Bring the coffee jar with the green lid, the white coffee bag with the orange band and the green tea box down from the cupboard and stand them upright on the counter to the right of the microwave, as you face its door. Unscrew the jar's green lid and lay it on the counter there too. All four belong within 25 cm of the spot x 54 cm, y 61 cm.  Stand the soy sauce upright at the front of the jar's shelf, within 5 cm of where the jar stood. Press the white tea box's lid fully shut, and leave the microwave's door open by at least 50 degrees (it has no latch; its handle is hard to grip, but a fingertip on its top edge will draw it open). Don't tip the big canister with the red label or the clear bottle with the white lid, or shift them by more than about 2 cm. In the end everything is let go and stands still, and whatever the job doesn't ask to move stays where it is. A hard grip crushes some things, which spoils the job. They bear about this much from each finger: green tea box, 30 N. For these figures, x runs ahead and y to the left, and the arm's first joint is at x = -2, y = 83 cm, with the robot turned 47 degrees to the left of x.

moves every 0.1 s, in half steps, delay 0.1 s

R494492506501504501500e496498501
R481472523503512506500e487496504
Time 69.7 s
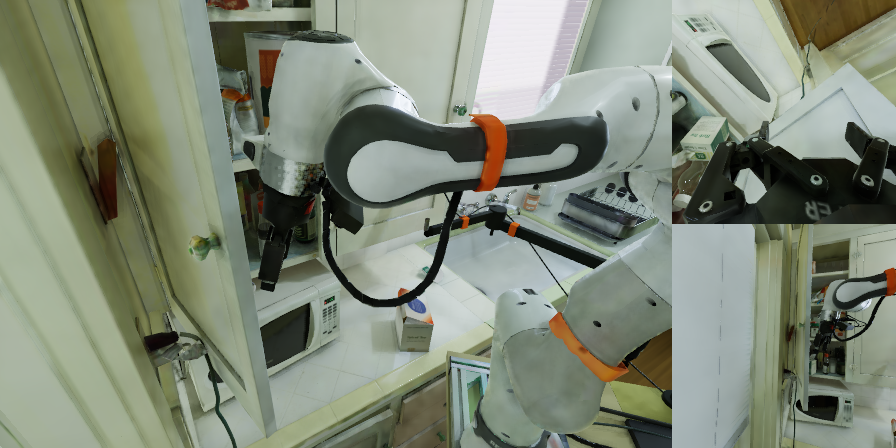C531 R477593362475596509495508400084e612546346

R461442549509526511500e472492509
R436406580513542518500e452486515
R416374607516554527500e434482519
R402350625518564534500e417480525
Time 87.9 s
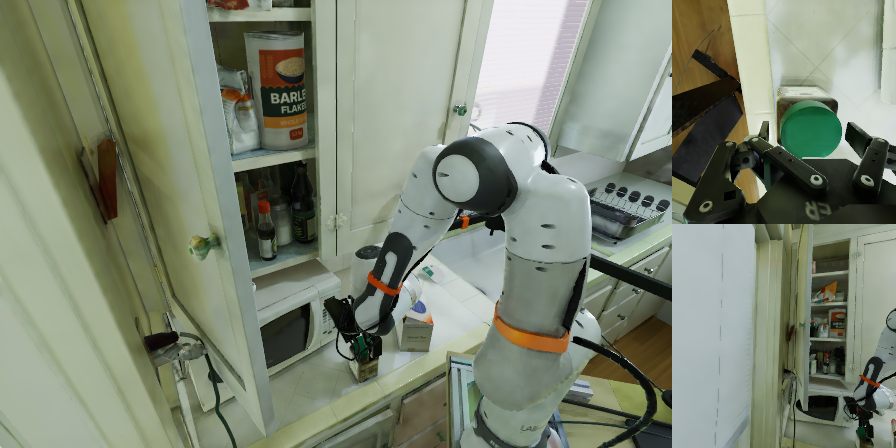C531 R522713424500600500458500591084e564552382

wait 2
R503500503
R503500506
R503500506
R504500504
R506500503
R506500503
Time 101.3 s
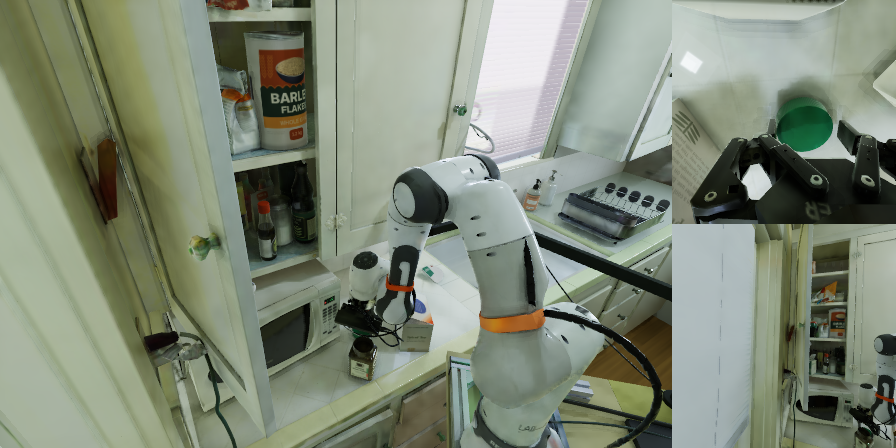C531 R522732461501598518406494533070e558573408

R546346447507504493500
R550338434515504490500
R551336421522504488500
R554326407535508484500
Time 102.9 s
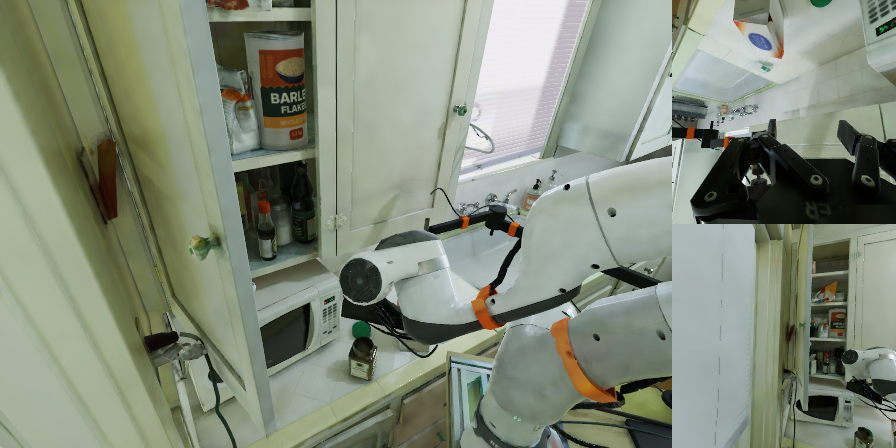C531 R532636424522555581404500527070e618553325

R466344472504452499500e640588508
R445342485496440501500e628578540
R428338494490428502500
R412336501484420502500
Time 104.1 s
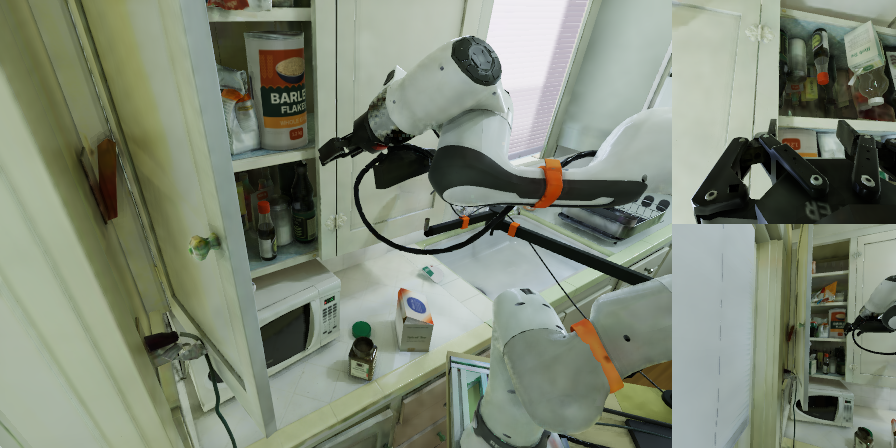C531 R499563424449558563422500437064e641563352

R334370531507518507483
R332378535513538510493
R334384537517554514500
R356402539519560512500
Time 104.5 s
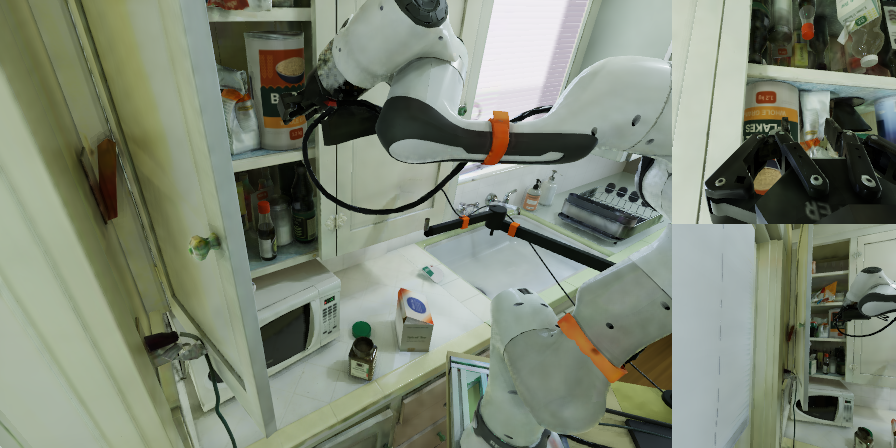C531 R479544426451552570418501442043e621550354

R375414540519558512500
R406432537516548510500
R433442532511538508500
R462458525506526508500
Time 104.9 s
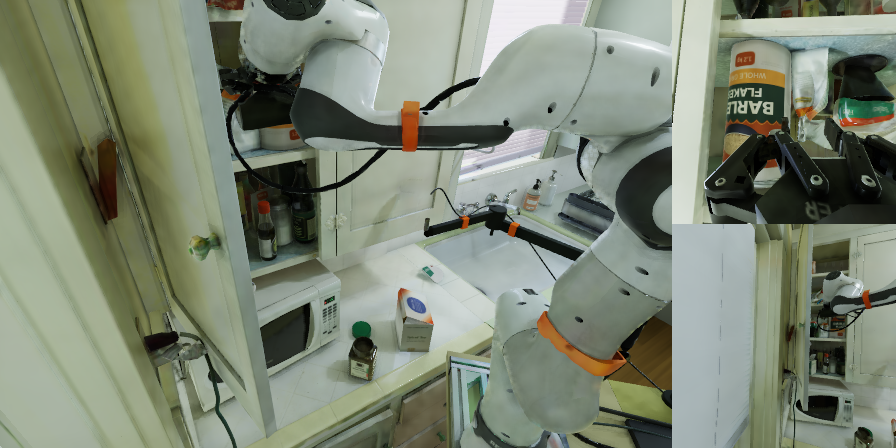C531 R461534430468543584407502464043e596543352

R482468516502516507500
R496476510500510506500
R503482506501508504500
R504488504500508503500
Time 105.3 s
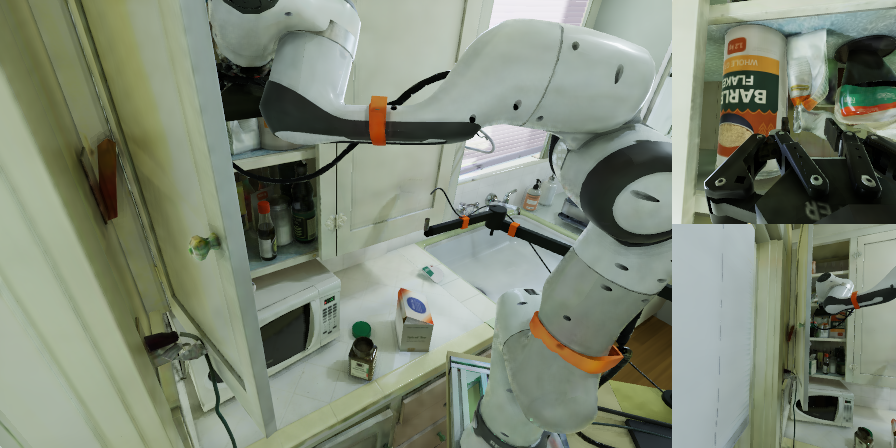C531 R457531432473541587405501470043e587542353

R503492503500506503500
R499494501
R497496500
hold
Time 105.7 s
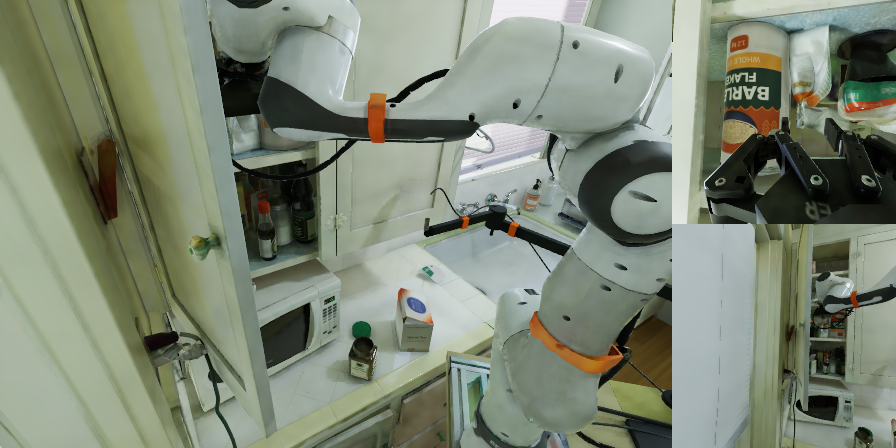C531 R458529432474541588404500472043e587542353

hold
hold
hold
hold
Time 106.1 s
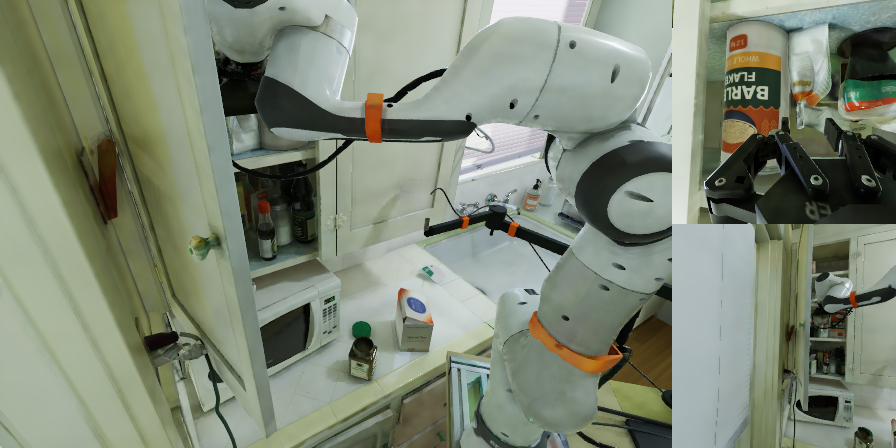C531 R458529433475541588404500472043e585542353

R488500519
R475498540
R459498569
R445498589
R442500591
R443504587
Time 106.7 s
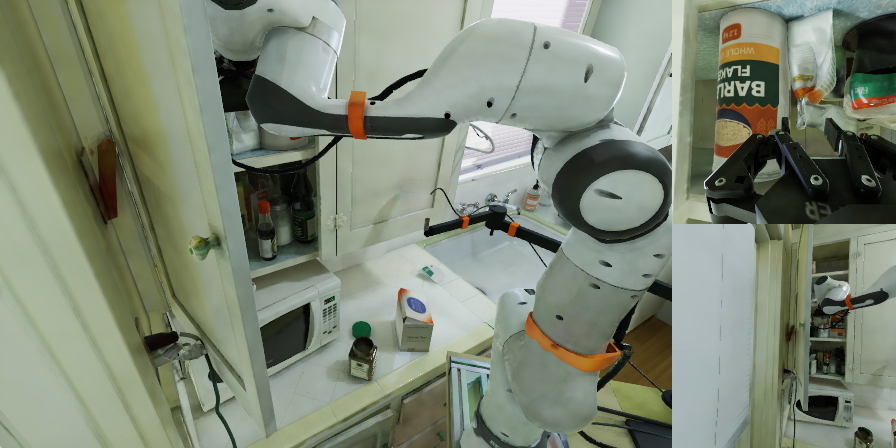C531 R454529441477540589403500475043e580543355

R453508566499494499500
R463510550499494499500
R470514537499492499500
R475518532497492500500
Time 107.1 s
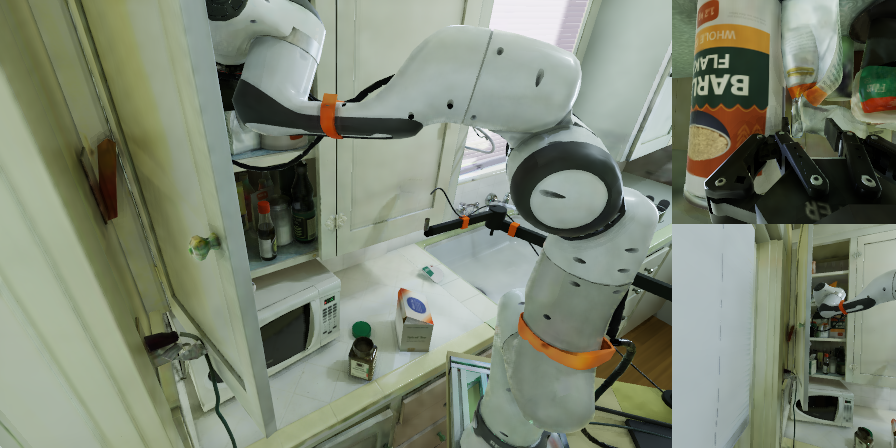C531 R449531450478539589403500476043e572544358

R481520529497492500500
R481522529497492500500
R483516520497492500500
R486512514496492501500
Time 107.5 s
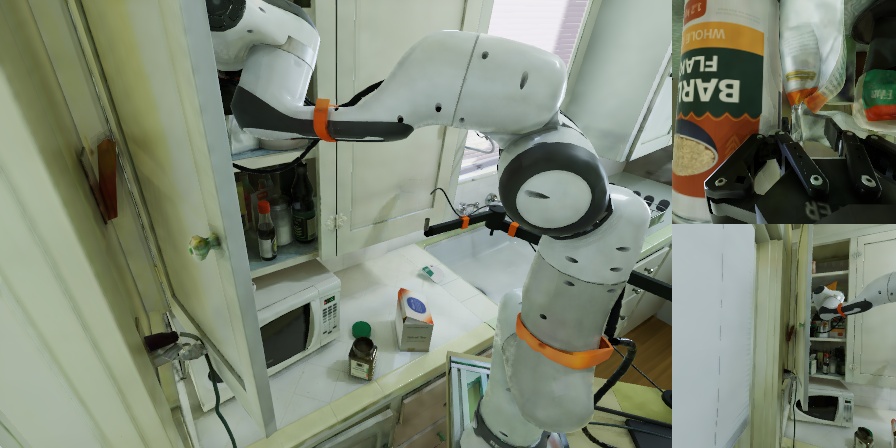C531 R447534454478539589403501475043e570545359

R490508510496492501500
R492504506496494501500
R493504507496494501500
R493504507496494501500
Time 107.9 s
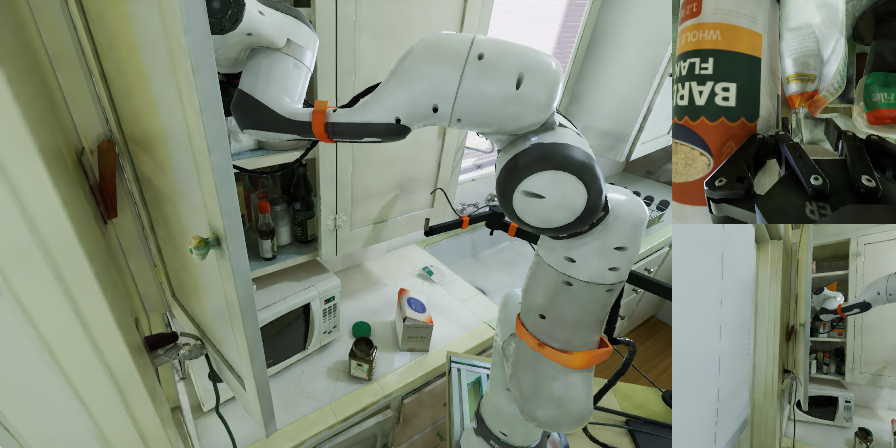C531 R446535454477540589403501475043e570545359

R493504507497494500460
R497502506499496499460
R497502503500498497460
R500504500500500497468
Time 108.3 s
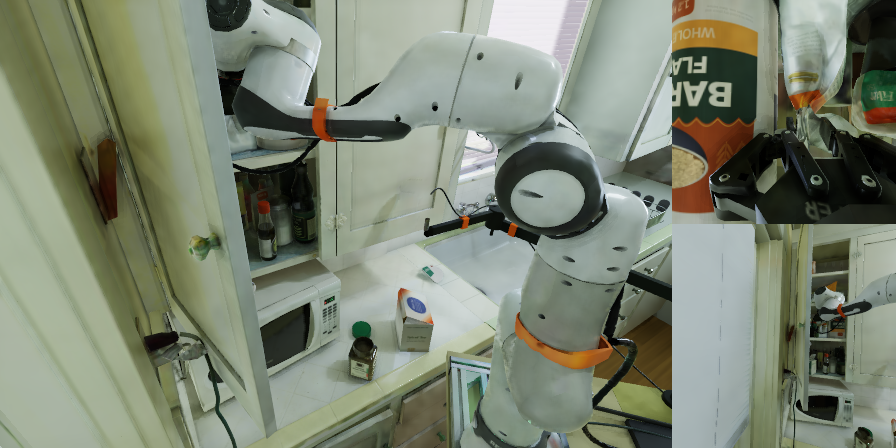C531 R445535455475540588404499473028e570545359

R501504501500500497476
R501504501499500499480
R501504501499500499480
R501504501499500499480
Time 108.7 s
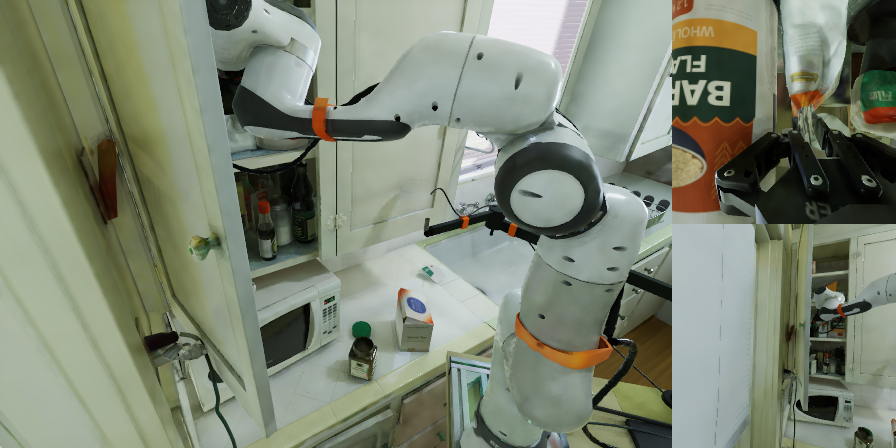C531 R445534455474541588404500472020e570545359

R501504501
R501504501
R503504500
R503504500
R503488500
R503470497
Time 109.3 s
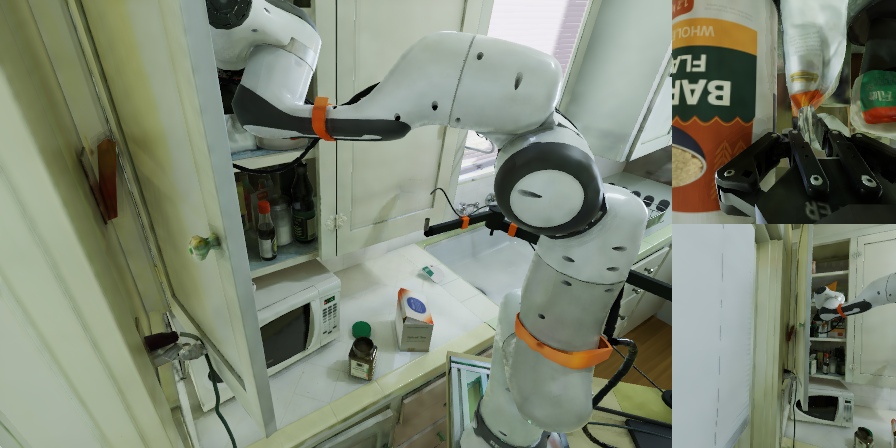C531 R445534455474541588404500472020e570545360

R511462483
R518454467501498501490
R530454440503494503490
R542456416503490503490
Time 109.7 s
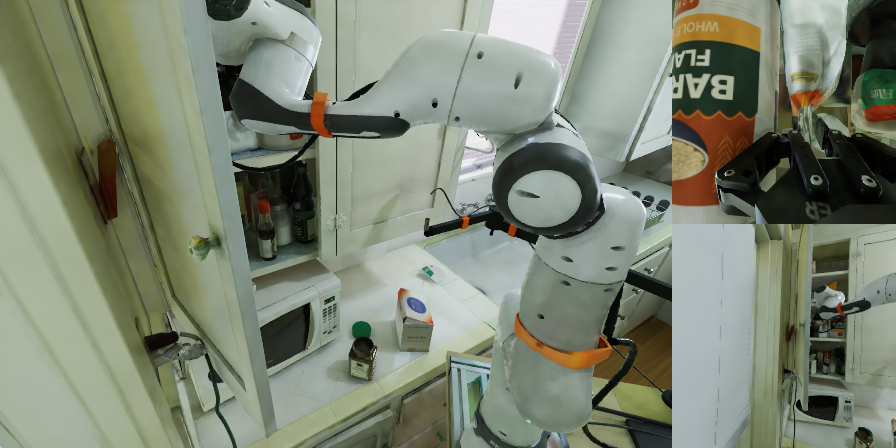C531 R445533454474542587404501471020e570545359

R549462411503490503490
R554470416503490503490
R547478440503494503490
R539484460
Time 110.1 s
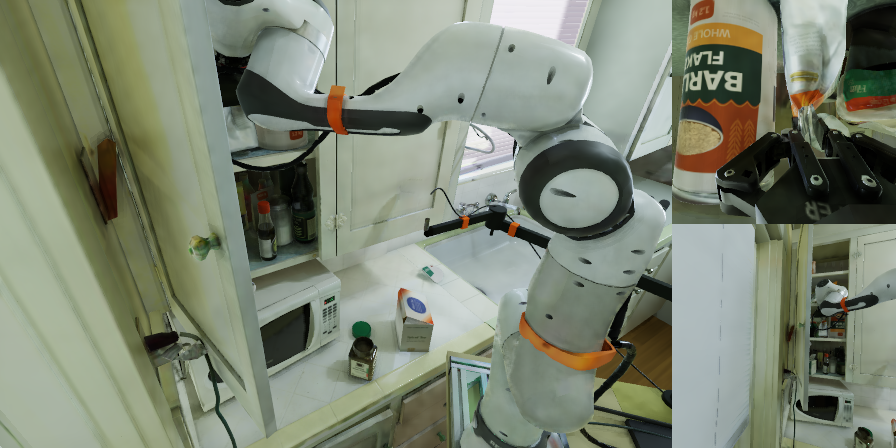C531 R448530445470543585406501466019e575543357

R529486475
R522486480
R518482481504500504490
R518478481504500504490
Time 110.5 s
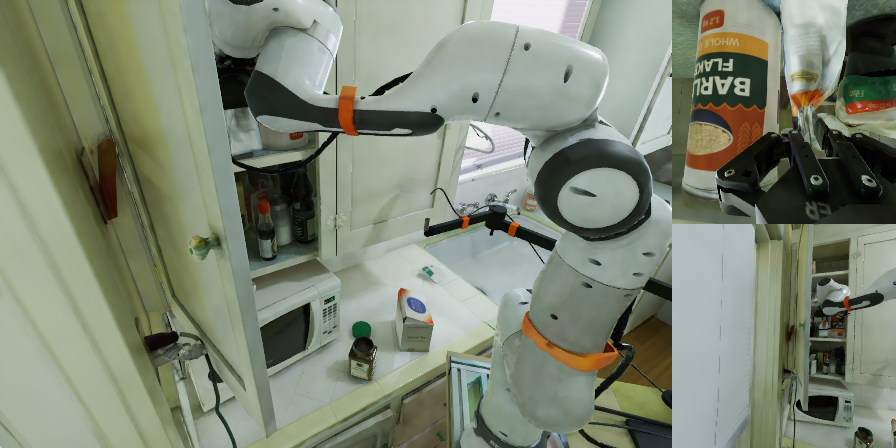C531 R450531443470543585406501466019e579543356

R517478483504500504490
R515484487504500504490
R510492493
R504500499
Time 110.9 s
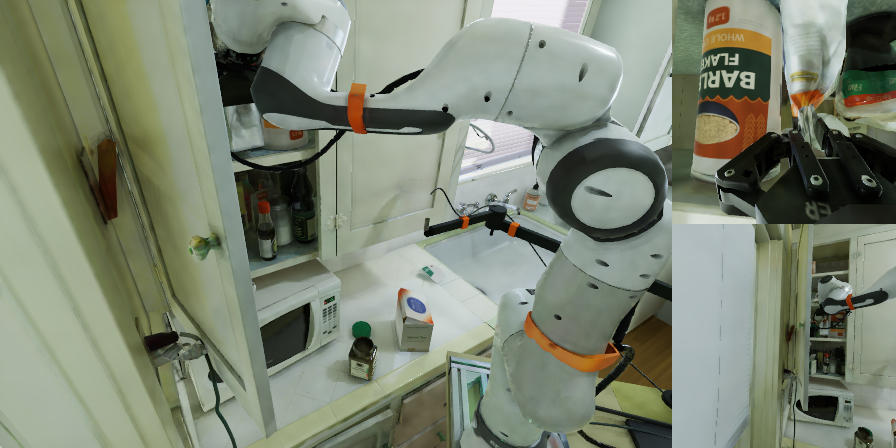C531 R452528441468541585406501465019e581543355

R499504501
R496502504
R496500504
R496498504
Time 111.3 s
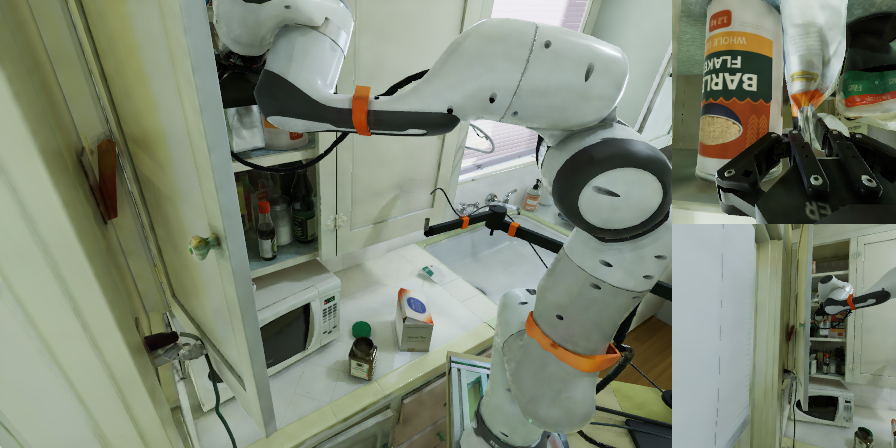C531 R453528441468541586406500465019e583542355

R496498504
R496498504
R496498504
R496498504
R496498504
R496498504
R496498504
R496498504
R497496503
R497494503
R497494503
R499496501
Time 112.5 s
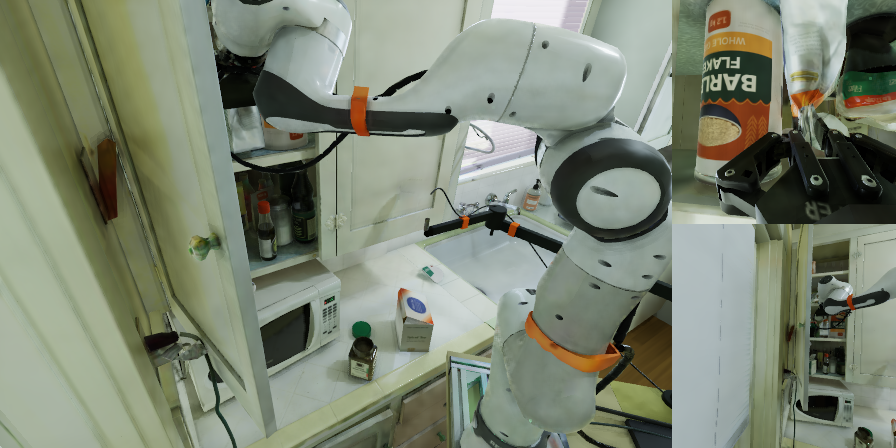C531 R452528441469541586406500465019e582543355

hold
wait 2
R511500480
R525500460
R550502420500494500490
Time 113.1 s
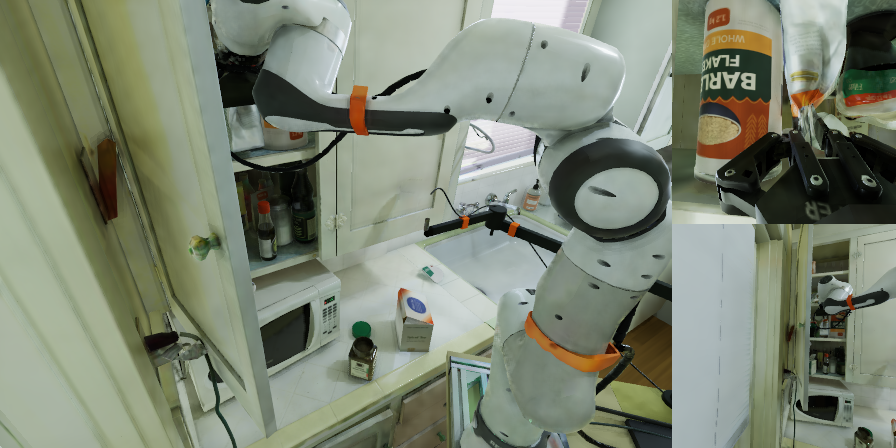C531 R452528441468540586406500465019e583542355

R576508384500492500490
R597524365499494499490
R612538361
R617566382499502499490
